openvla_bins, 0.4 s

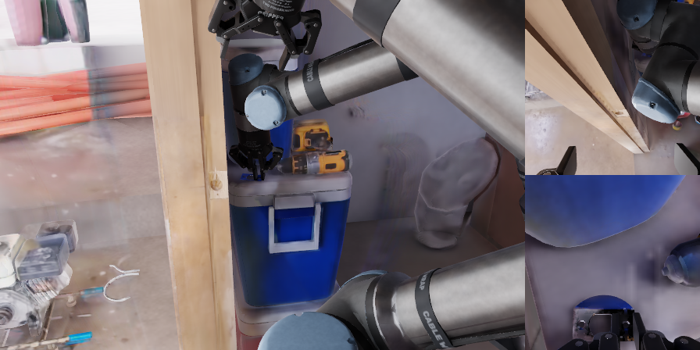R -8 -1 1165, 9 71 69, 98 6 -19, 16. L -16 -170 693, -29 53 80, 96 16 24, 88. Camera 455, -2 -92 -38

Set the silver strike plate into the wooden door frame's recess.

138 119 104 134 136 138 0 128 128 128 128 128 128 255
